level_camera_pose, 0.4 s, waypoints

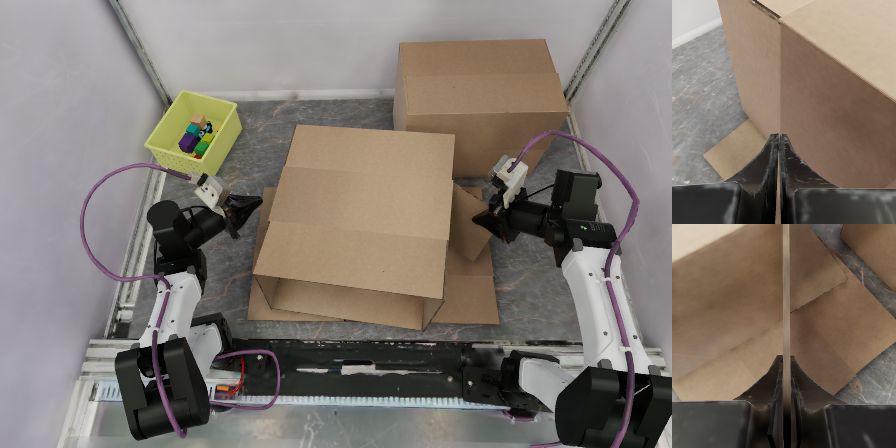R 246 776 423, -67 49 56, 64 1 77, 2. L -201 789 480, 74 5 68, 68 2 -74, 0. Camera 977, -4 88 47, 100 4 0
R562694356433549556564501577002 L450697370574505568568502426000

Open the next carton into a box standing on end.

R562694356433549556564501577000 L450700369573507568568499427000
